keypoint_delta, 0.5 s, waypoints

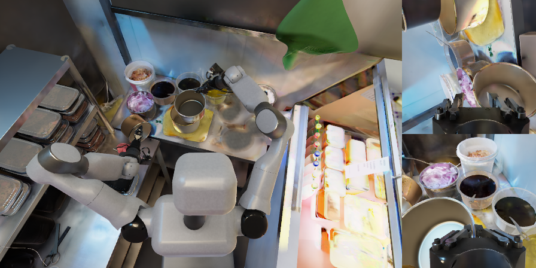R -28 998 859, -63 72 30, 48 5 88, 5. L -330 1076 655, -2 40 92, -32 86 -39, 43. Camera 1243, 0 86 50, 100 0 0

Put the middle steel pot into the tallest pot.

R478513516499498502495499492 L500500500499504499502496502
